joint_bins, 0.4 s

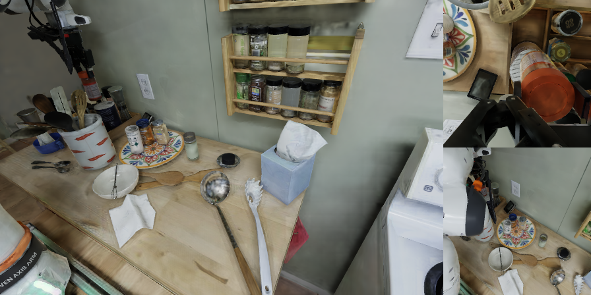R joints 4 22 39 -88 -14 105 40, 527 385 289, -2 -1 -100, -7 100 -1, 56. Camera 32 -528 525, 68 43 -59, 48 -87 -8

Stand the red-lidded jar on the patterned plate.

106 101 126 97 145 140 86 47
